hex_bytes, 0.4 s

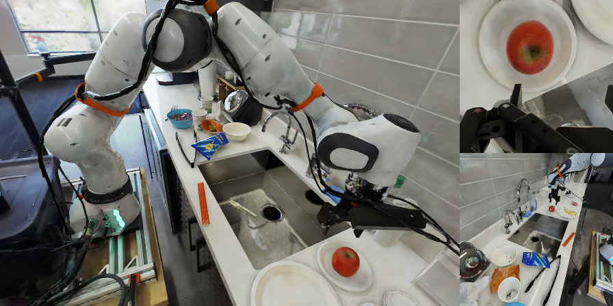R 329 519 389, -2 100 -1, -100 -2 3, 88. Camera 810, 3 56 83, 100 -5 0

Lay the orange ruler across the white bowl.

5B4BB18297E58197C1000
